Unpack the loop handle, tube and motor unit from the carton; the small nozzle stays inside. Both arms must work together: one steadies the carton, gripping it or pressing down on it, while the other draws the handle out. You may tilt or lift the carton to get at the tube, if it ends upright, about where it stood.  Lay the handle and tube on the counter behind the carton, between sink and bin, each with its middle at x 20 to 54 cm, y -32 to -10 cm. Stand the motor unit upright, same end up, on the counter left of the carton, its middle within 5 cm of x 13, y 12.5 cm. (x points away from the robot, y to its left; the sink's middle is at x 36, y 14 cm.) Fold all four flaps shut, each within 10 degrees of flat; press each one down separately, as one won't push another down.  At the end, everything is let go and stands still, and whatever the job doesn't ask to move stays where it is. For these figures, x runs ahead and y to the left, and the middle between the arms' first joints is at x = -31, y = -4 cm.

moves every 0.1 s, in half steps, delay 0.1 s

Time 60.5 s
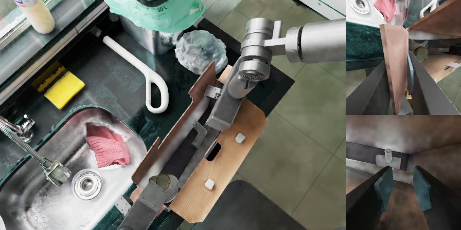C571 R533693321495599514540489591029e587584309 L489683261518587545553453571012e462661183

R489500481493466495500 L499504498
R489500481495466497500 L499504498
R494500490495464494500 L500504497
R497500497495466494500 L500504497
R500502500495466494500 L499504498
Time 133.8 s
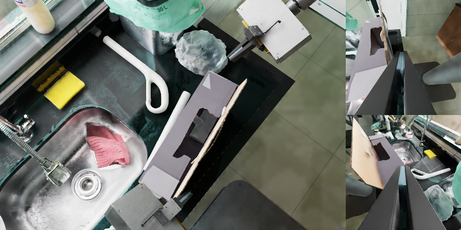C571 R536665341429557458449499586000e644601354 L508670263561557555567500426000e459667173

L478498514
L479504513
L481508511
L481510511
L482512510
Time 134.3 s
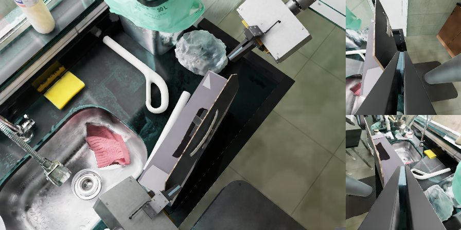C571 R536665341429557458449499586000e644601354 L503671266561557555567500426000e459665174

L482514510
L485518510
L487520509
L488520508
L488522505
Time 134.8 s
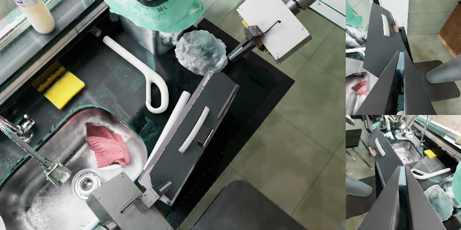C571 R536665341429557458449499586000e644601354 L499675268561557555567501426000e459666175

L490520506
L491518505
L493504495
L493494485
L492488481
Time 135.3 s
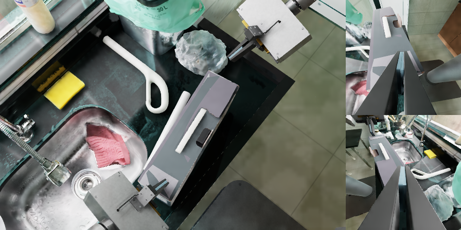C571 R536665341429557458449499586000e644601354 L497678269561557555567501426000e459667174

L490486479
L490486479
L492486478
L492486478
L489486478
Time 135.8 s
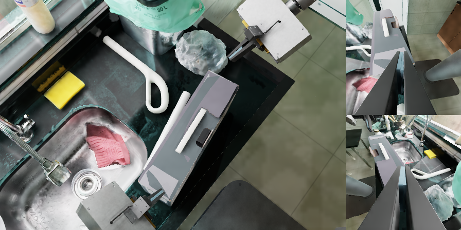C571 R536665341429557458449499586000e644601354 L495675263561557555567501426000e457666170

L490488479
L493488482
L495494491
hold
hold
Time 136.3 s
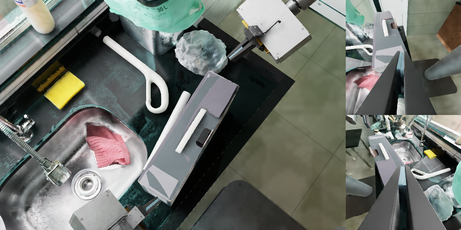C571 R536665341429557458449499586000e644601354 L493672259561557555567501426000e455665167

hold
R504492502500502500514 L497492497500500500514
R508486503500502500512 L495484494500500500512
R511480506500500500520 L491480492500500500520
R511478506500500500513 L489480491500500500513
R509478508500500500520 L489480491500500500521
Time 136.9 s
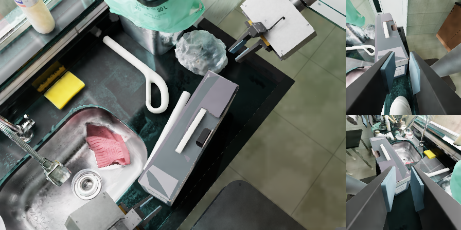C571 R538662341429557458449500586023e646599353 L492669258561557555567501425023e454664167

R511480506500500500515 L491478492501500502515
R512480508500500500521 L489478494501500502520
R512478508500500500515 L488480492500500500515
R511478509500502500520 L489480491500500500521
R511478506500502500515 L489478491500500500515
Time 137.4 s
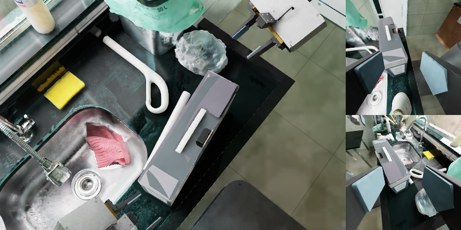C571 R541656343429557459449500586064e649596352 L489663255561557555566501425065e452660166

R511480506500500500518 L491480492500500500517
R508482506501500502512 L492482494500498500512
R504490505 L495490497500498500505
hold
hold
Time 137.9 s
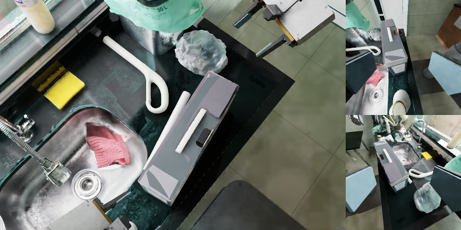C571 R543653345429557459450499586082e651595351 L487660254560557555567501426082e450657165

hold
hold
hold
hold
hold
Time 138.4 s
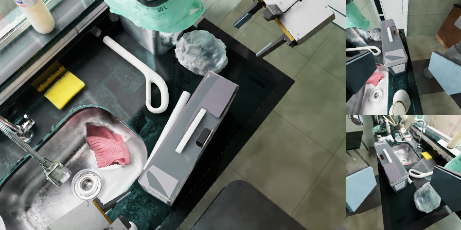C571 R543653345429557459450499586082e651595351 L487660254560557555567501426082e450657165

hold
hold
hold
hold
hold
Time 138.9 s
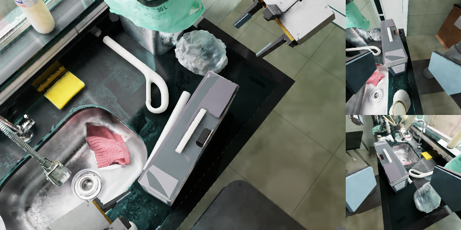C571 R543653345429557459450499586082e651595351 L487660254560557555567501426082e450657165

hold
hold
hold
hold
hold
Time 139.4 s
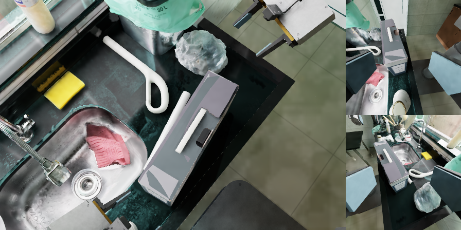C571 R543653345429557459450499586082e651595351 L487660254560557555567501426082e450657165

done
